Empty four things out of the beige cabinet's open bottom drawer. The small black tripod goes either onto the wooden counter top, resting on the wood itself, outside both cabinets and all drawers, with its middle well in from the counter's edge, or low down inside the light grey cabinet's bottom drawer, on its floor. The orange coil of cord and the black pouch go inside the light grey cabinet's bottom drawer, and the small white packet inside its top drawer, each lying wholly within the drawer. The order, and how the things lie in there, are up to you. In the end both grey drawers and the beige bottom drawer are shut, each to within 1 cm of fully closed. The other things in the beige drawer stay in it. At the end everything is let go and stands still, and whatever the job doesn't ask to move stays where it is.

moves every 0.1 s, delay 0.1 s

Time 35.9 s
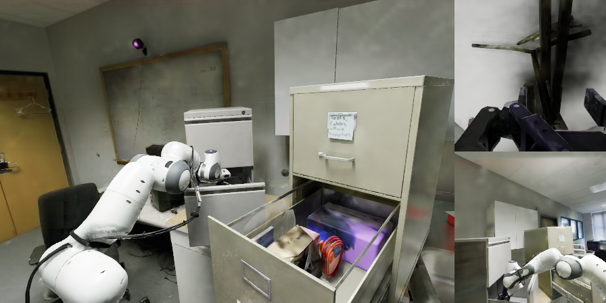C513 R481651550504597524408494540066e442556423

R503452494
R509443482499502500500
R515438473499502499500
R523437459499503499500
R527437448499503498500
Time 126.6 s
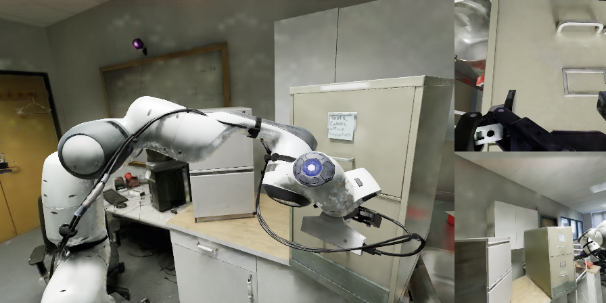C513 R588590394555563554431498572088e439521364

hold
hold
hold
hold
hold
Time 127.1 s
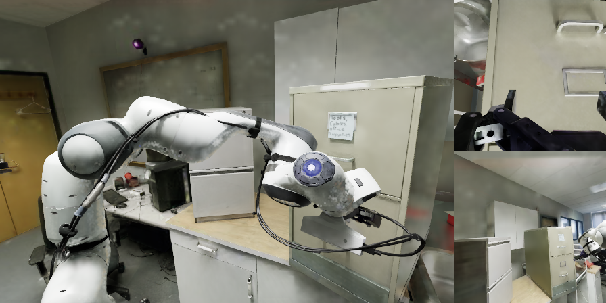C513 R588590394555563554431498572088e439521364

done
